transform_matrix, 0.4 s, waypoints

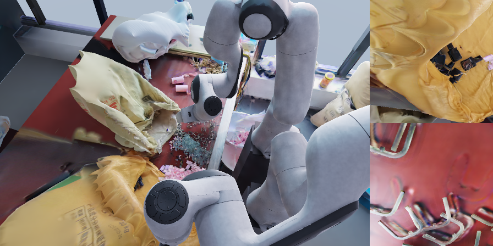R 336 -202 17, 27 -40 -88, 88 46 6, 11. L 299 361 312, 0 -1 -100, 2 -100 1, 78. Camera 248 471 1002, 11 -53 -84, -98 -20 0
right matrix: -0.383 0.884 0.268 0.336 0.791 0.464 -0.399 -0.202 -0.477 0.059 -0.877 0.017; gripper: 0.011
left matrix: 1.000 0.016 -0.001 0.299 0.016 -1.000 -0.008 0.361 -0.001 0.008 -1.000 0.312; gripper: 0.078

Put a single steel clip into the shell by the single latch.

right matrix: -0.381 0.886 0.263 0.335 0.797 0.459 -0.392 -0.203 -0.468 0.060 -0.882 0.011; gripper: 0.012
left matrix: 1.000 0.016 -0.002 0.298 0.016 -1.000 -0.007 0.361 -0.002 0.007 -1.000 0.312
